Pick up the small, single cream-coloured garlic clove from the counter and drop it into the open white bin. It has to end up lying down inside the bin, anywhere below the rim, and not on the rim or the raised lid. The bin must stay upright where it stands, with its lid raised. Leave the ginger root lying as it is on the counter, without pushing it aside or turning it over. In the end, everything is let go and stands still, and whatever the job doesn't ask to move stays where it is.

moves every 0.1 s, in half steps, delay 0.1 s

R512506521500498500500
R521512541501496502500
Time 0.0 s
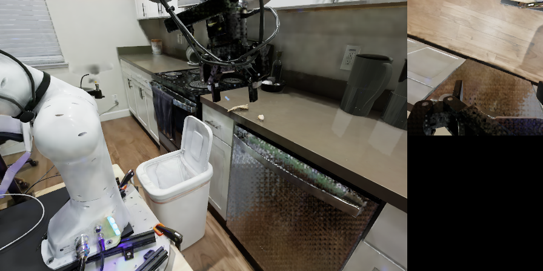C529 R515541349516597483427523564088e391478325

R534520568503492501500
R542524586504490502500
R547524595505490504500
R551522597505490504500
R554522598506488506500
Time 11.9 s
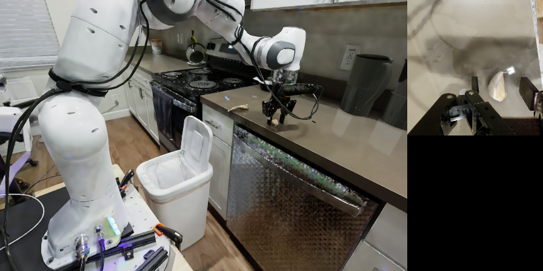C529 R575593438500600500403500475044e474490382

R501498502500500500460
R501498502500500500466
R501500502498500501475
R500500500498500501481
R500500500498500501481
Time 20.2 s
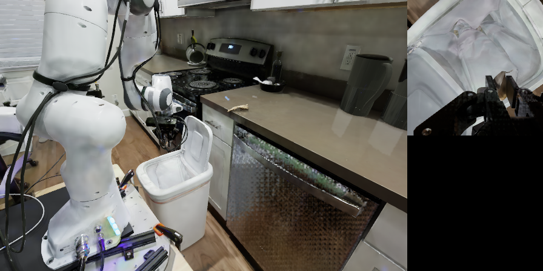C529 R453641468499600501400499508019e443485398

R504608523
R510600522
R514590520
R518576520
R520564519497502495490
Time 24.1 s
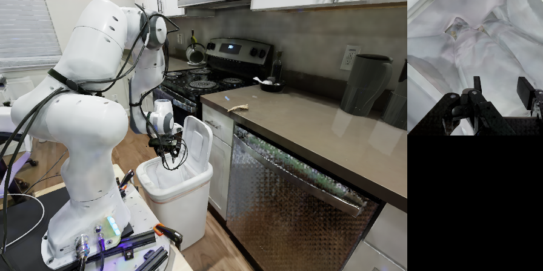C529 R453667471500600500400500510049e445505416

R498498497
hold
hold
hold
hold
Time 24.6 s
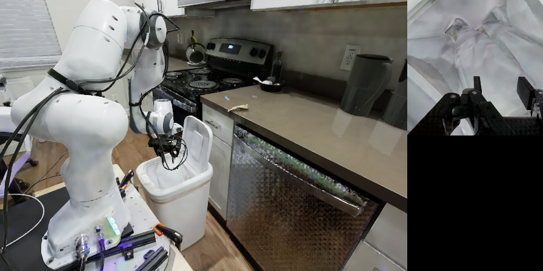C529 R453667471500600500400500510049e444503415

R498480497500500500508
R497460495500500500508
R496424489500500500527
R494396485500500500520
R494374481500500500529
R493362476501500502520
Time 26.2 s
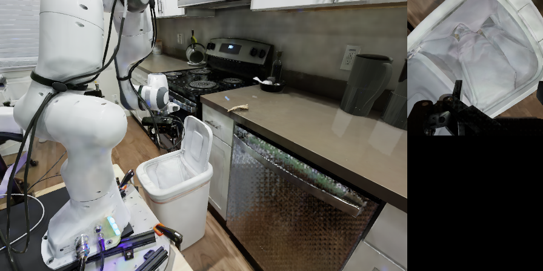C529 R451637465501600499401501510088e440481395

R502502508
R500502507
R500502507
R500502507
R501502506
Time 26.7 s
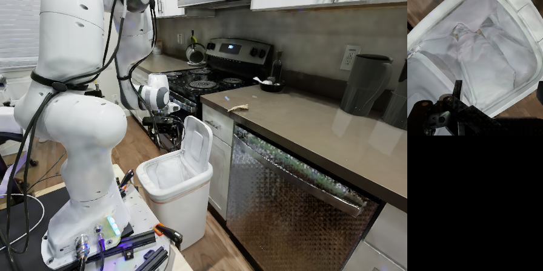C529 R451637466500600500400500509088e440481395

R501504506
R500504504
R501504502
R501504502
hold
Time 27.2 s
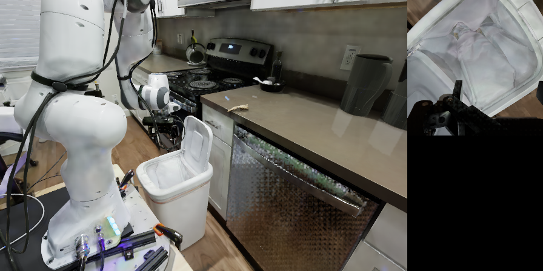C529 R451637466500600500400500509088e441482395

hold
hold
hold
hold
hold
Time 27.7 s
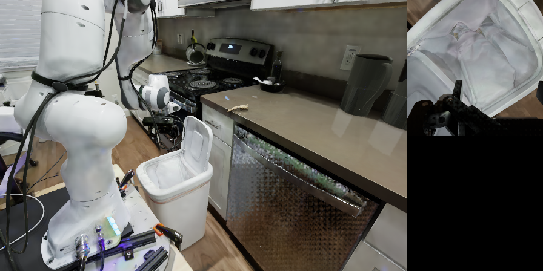C529 R451637466500600500400500509088e441482396

hold
hold
hold
hold
hold
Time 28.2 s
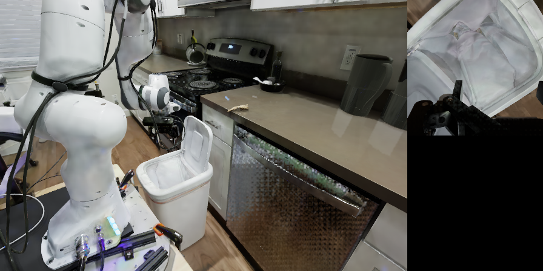C529 R451637467500600500400500509088e441482396

hold
hold
hold
hold
hold
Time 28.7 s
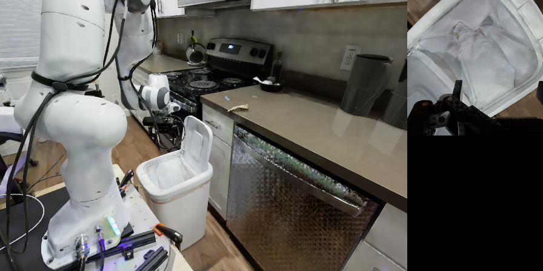C529 R451637467500600500400500509088e441482396

done
